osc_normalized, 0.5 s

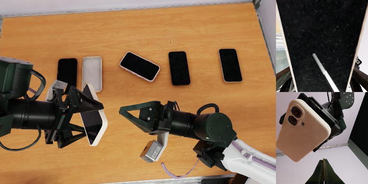R 194 13 334, 21 94 28, -9 -27 96, 0. L 187 95 315, 1 -80 -59, 55 -49 68, 75. Camera 58 -6 816, 35 -2 -94, -7 -100 -1

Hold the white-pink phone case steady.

[-0.164, 0.084, 0.003, 0.000, -0.001, 0.130, 1.00, 0.010, 0.011, -0.033, 0.032, 0.036, 0.027, -0.31]
